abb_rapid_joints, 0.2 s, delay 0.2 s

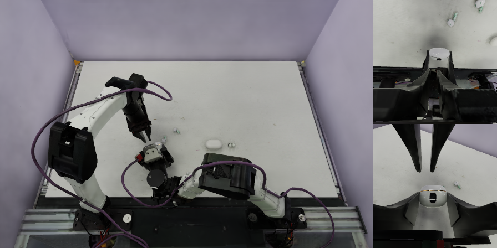R joints 78 129 61 60 64 -5, 249 128 70, 97 25 -6, 25 -94 21, 54. L joints -20 101 84 -71 9 -37, 268 157 129, -3 -16 -99, 28 -95 14, 13. Camera -169 6 949, 52 0 -86, -1 -100 -1
T_ROB_R: MoveAbsJ [77.8,129.5,61.3,59.8,63.8,-5.4], vmax, fine, tool0;
T_ROB_R: g_MoveTo 53.6;
T_ROB_L: MoveAbsJ [-20.2,101.3,83.7,-71.2,9.5,-36.6], vmax, fine, tool0;
T_ROB_L: g_MoveTo 12.7;

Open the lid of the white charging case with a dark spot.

T_ROB_R: MoveAbsJ [77.7,129.1,62.3,61.8,63.3,-6.6], vmax, fine, tool0;
T_ROB_R: g_MoveTo 12.4;
T_ROB_L: MoveAbsJ [-21.3,99.8,79.4,-67.9,10.9,-36.9], vmax, fine, tool0;
T_ROB_L: g_MoveTo 11.8;
